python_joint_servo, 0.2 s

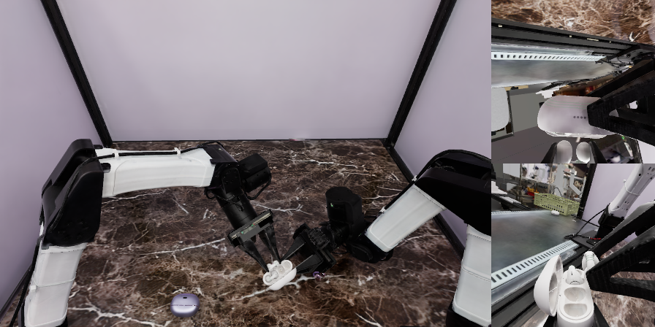R joints 47 107 31 59 -80 -31, 117 -64 119, -55 84 -4, 81 54 24, 24. L joints -57 121 99 -61 59 -87, 112 -33 152, -69 -52 -51, 52 -84 16, 26. Camera -179 13 651, 77 0 -64, 0 -100 -1
right.servo_j([0.821, 1.875, 0.543, 1.027, -1.405, -0.539])
right.gripper.move(0.024)
left.servo_j([-0.991, 2.109, 1.723, -1.072, 1.025, -1.521])
left.gripper.move(0.026)

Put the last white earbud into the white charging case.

right.servo_j([0.826, 1.876, 0.543, 1.026, -1.405, -0.536])
right.gripper.move(0.000)
left.servo_j([-1.005, 2.114, 1.742, -0.978, 1.058, -1.562])
left.gripper.move(0.023)
